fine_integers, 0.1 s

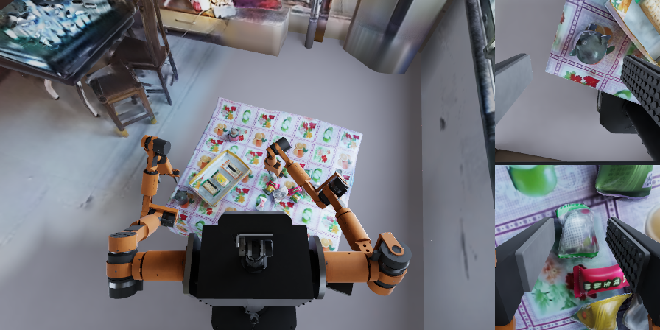R 581 -115 28, 17 -12 -98, -58 -82 0, 44. L 453 408 209, -2 1 -100, 1 -100 -1, 72. Camera -143 2 1418, 49 2 -87, 1 -100 -2
58101,-11462,2808,29143,-9274,3056,4436,45316,40822,20935,-31340,-195,324,7196

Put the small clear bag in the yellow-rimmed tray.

58093,-11217,2121,29199,-9142,3063,3915,45316,40822,20935,-31340,-194,324,7196
